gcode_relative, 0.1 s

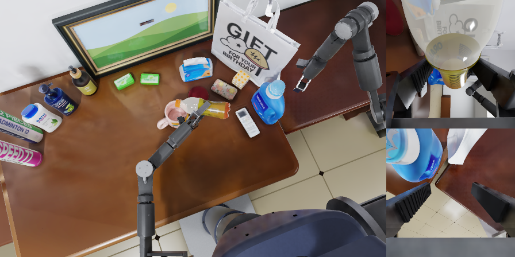R 453 -421 195, -3 -1 -100, 64 -77 -1, 74. L 494 -54 157, 46 -88 -5, 3 -4 100, 62. Camera 191 123 1183, 23 -9 -97, -35 -94 1

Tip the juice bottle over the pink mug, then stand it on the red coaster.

T2 G91 G1 X4.8 Y-14.7 Z3.8 A4.0 B-6.0 C-3.4 S47.3
